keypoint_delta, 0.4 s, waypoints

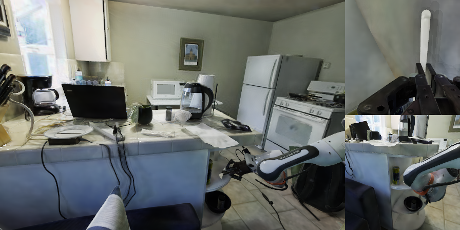R 348 617 889, -71 60 37, 47 80 -38, 10. Camera 337, 1 28 96, 100 -5 0

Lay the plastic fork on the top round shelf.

R503508508509513497500497503
